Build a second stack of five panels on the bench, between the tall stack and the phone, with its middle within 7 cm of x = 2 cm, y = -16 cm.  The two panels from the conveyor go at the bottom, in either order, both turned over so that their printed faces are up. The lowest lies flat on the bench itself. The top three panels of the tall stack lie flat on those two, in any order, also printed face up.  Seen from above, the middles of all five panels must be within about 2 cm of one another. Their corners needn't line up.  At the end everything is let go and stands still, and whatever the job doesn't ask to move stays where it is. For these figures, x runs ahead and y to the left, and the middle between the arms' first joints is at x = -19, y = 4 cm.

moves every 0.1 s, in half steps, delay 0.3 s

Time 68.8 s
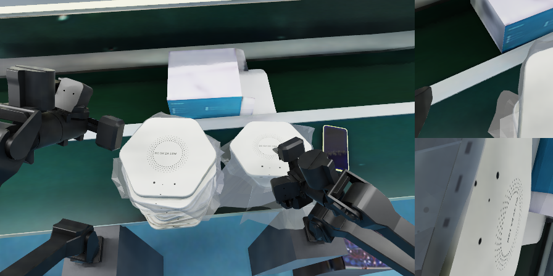C559 R548665330463563568471422556086 L444624338525570567593501464087

R501522496493502497500 L514506479498510500500
R501518496491502494500 L512506477498510502500
R501514496488502492500 L512506477500508500500
R504512497486502493500 L510506478500508500500
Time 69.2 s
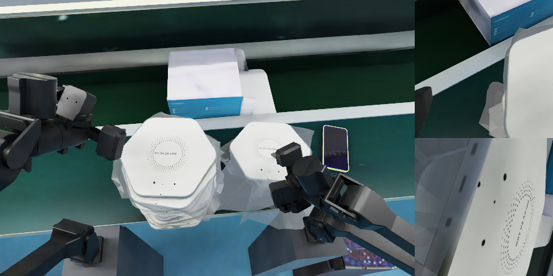C559 R548669329464565567470424558086 L446625333529571564591500458087

R504510499484504493500 L510508478498510500500
R502508500484506493500 L510506478498510500500
R502506500484508493500 L509506476498510500500
R504506499484510493500 L507506476498508500500
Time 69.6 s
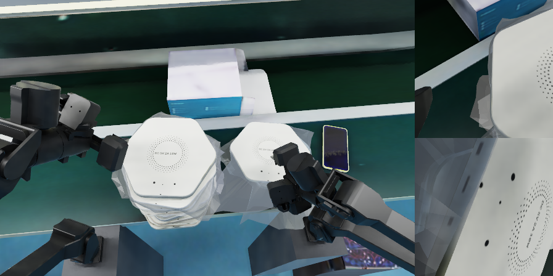C559 R548672329468571563468429564086 L448626329533571562588501453087

R504508499484510493500 L509508476498510500500
R502508502484510493500 L509508476498510502500
R503506504482508493500 L508506478498510502500
R501506506480508494500 L506506478498510500500
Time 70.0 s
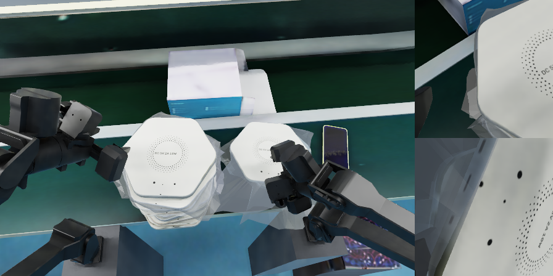C559 R548674329474579556468439572086 L450627325536572559585500447087

R501506506480508494500 L506508478498510500500
R501508504480508492500 L507508476498510500500
R501506504482508493500 L507506476498508500500
R500504502489504496500 L503504485
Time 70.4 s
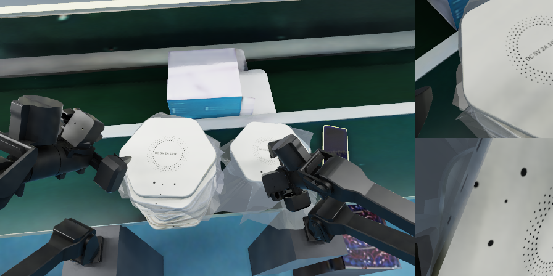C559 R549676330483588544470453583086 L452628320540573555581500441087

R504498499489502496500 L502506487498504500500
R505494495485504495500 L503506485498506500500
R505492495487504495500 L503504485500506500500
R503492495487502496500 L502502491
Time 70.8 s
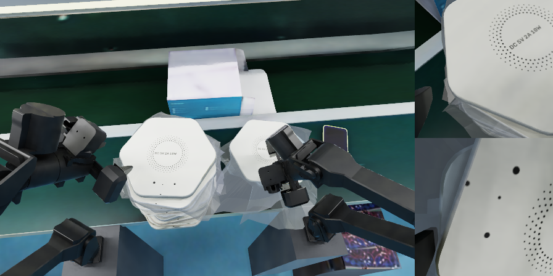C559 R549677331489593535473463589086 L453629316543574552577500437087

R504488497487502496500
R502490500491502498500
R500492502
R500492502
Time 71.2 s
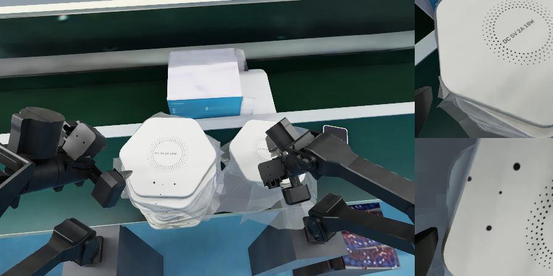C559 R550675330492596526474472593086 L453630314544574550576499435087

R498490502500498498500
R498492502
R498492502
R500492502
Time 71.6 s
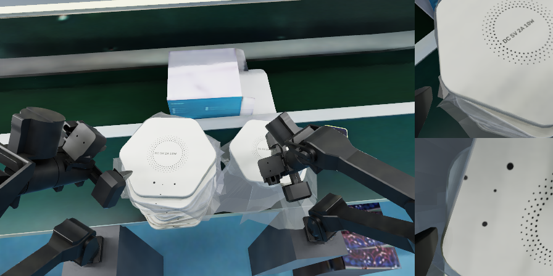C559 R549673331492597524474475593086 L453630314544574550576499435087

R500496502
R500496502500498500500
R500494502
R498492502
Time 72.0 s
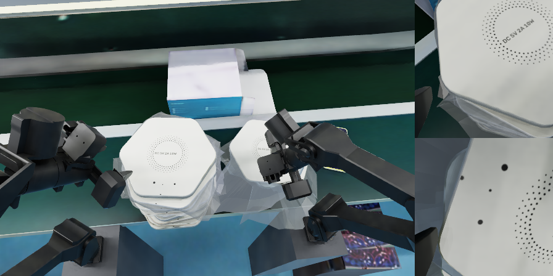C559 R549672331492597523473475593086 L453630314544574550576499435087

R498492500
R498492502500498500500
R498490502
R500492500
